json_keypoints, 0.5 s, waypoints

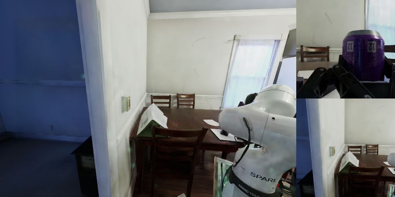R 712 -108 95, 89 25 38, 27 -96 1, 64. Camera -464 152 570, 80 55 -22, 57 -82 2
{"arm": {"points": [605.1, -138.5, 49.7, 700.4, -67.8, 95.1, 723.1, -148.3, 95.7]}}

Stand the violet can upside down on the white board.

{"arm": {"points": [611.3, -140.5, 43.1, 711.5, -88.4, 89.2, 723.7, -130.7, 89.4]}}
